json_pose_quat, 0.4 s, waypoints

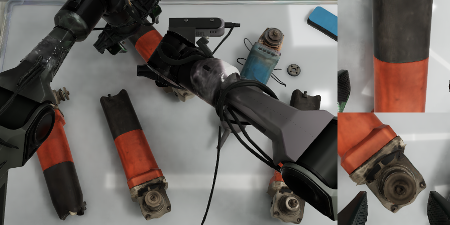R 379 -26 133, 33 -11 -94, -7 -99 9, 51. L 496 75 105, 23 -21 -95, 59 -75 31, 84. Camera 3 2 886, 37 1 -93, -1 -100 -1
{"right": {"position": [0.379, -0.026, 0.133], "rotation": [0.052, 0.984, -0.028, 0.171], "gripper": 0.051}, "left": {"position": [0.496, 0.075, 0.105], "rotation": [0.140, 0.933, 0.325, 0.072], "gripper": 0.084}}

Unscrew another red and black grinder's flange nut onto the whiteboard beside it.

{"right": {"position": [0.376, -0.029, 0.143], "rotation": [0.015, 0.978, -0.108, 0.176]}, "left": {"position": [0.496, 0.067, 0.100], "rotation": [0.141, 0.935, 0.319, 0.070], "gripper": 0.085}}
